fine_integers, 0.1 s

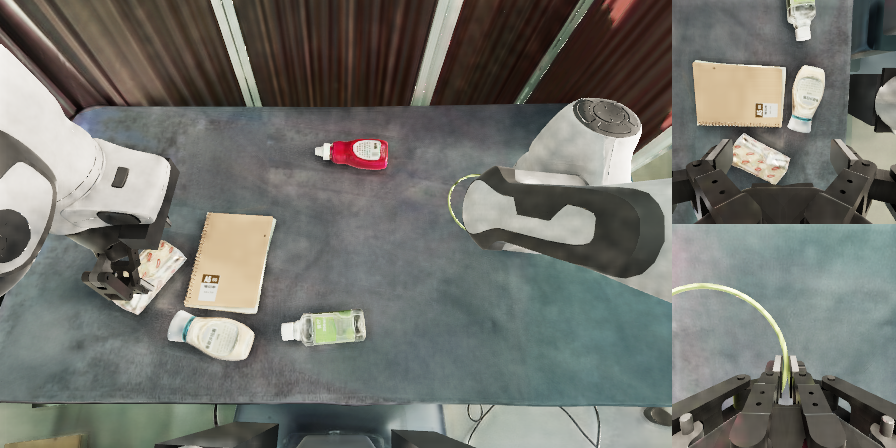R 458 -289 116, 1 -1 -100, -100 0 -1, 6. L 326 248 296, -2 -1 -100, -100 0 2, 85. Camera 168 -5 749, 43 2 -90, 4 -100 0
45822,-28921,11556,-22134,22237,-234,567,32573,24805,29586,22071,-22015,-154,8495

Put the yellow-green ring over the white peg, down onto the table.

49211,-32810,10950,-22221,22307,-100,0,32571,24806,29584,22071,-22014,-155,8494
